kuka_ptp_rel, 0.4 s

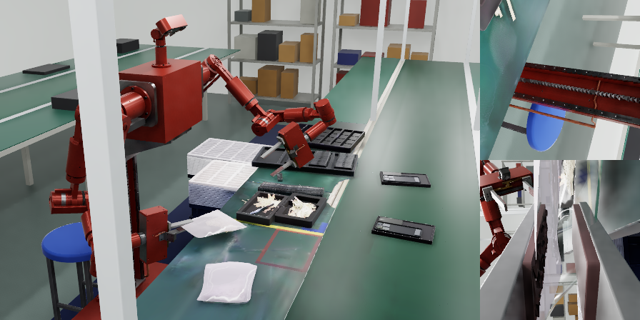R joints 73 -93 -45 -86 92 106 -19, 209 -264 50, 49 87 -6, -4 -5 -100, 11. L joints -134 -88 111 -62 -82 117 2, 347 163 122, -61 -65 -46, -35 -30 89, 81. Camera 896 -1679 841, -32 88 -34, 94 34 0

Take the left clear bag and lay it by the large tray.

R: PTP_REL {A1 1.36, A2 1.20, A3 -0.91, A4 -3.40, A5 -0.49, A6 0.05, A7 4.70}
R: GRIP(0.0)
L: PTP_REL {A1 1.88, A2 -1.12, A3 -2.55, A4 3.16, A5 -1.96, A6 -2.14, A7 0.49}
L: GRIP(80.1)
